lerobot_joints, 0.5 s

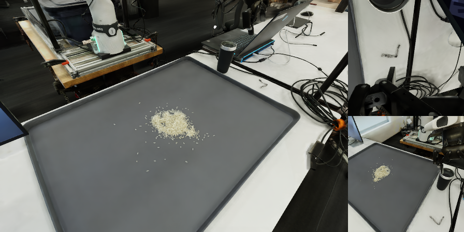R joints 18 20 15 -113 15 156 16, 586 398 218, 23 38 -90, -12 93 36, 88. Camera 924 -352 454, -52 47 -72, 65 76 3
{"j1.pos": 18.0, "j2.pos": 19.9, "j3.pos": 15.2, "j4.pos": -113.2, "j5.pos": 14.9, "j6.pos": 156.0, "j7.pos": 15.7, "grip.pos": 99}

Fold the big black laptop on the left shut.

{"j1.pos": 10.3, "j2.pos": 37.2, "j3.pos": 22.5, "j4.pos": -86.1, "j5.pos": 26.6, "j6.pos": 136.7, "j7.pos": 9.4, "grip.pos": 99}
